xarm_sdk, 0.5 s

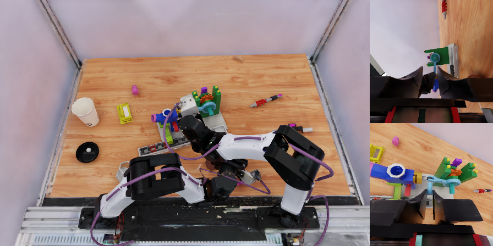R 340 15 121, 91 21 -36, 30 -93 21, 13. L 235 -105 115, 94 -35 -7, -2 15 -99, 40. Camera -179 3 955, 51 4 -86, 1 -100 -4
right.set_servo_cartesian([339.7, 14.8, 120.9, 149.7, -65.3, 46.0])
right.set_gripper_position(129)
left.set_servo_cartesian([234.7, -105.0, 114.7, -94.2, 7.4, -110.8])
left.set_gripper_position(399)

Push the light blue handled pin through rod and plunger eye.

right.set_servo_cartesian([342.8, 17.2, 126.4, 151.4, -66.6, 43.4])
right.set_gripper_position(0)
left.set_servo_cartesian([234.7, -105.0, 114.5, -94.2, 7.4, -110.8])
left.set_gripper_position(394)
